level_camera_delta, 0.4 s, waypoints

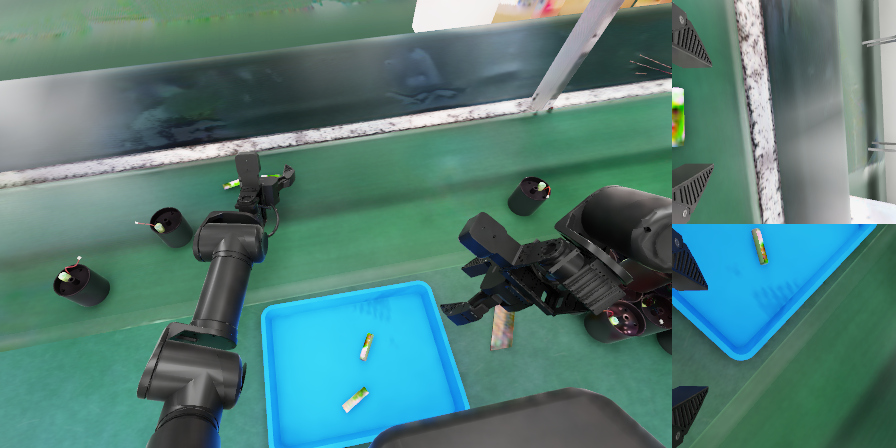R 231 633 218, -28 94 20, 58 0 81, 87. L -184 740 606, -4 49 87, 100 0 4, 87. Camera 784, 0 87 50, 100 0 0

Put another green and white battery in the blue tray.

R500500500500500500501 L501520500500500500501
